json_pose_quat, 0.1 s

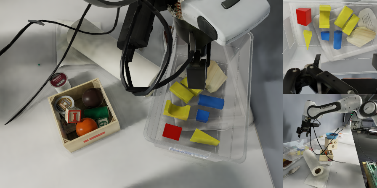R 797 27 191, 25 0 -97, 29 96 7, 88. Camera 659 -220 570, 4 46 -89, 100 -8 0
{"arm": {"position": [0.797, 0.027, 0.191], "rotation": [0.127, 0.148, 0.981, 0.018], "gripper": 0.088}}

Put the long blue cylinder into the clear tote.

{"done": true}
